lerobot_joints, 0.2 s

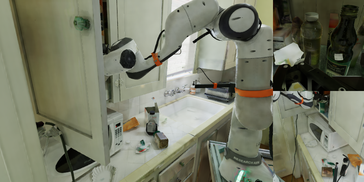R joints -11 7 17 -109 -108 150 -65, 760 25 532, 89 -36 -27, -37 -93 1, 83. Camera 251 682 684, 30 -91 -30, -95 -31 0
{"j1.pos": -10.9, "j2.pos": 6.6, "j3.pos": 17.3, "j4.pos": -109.3, "j5.pos": -108.0, "j6.pos": 150.4, "j7.pos": -65.0, "grip.pos": 99}

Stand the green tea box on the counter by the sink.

{"j1.pos": -13.2, "j2.pos": 4.2, "j3.pos": 16.6, "j4.pos": -111.3, "j5.pos": -95.9, "j6.pos": 164.6, "j7.pos": -80.2, "grip.pos": 100}
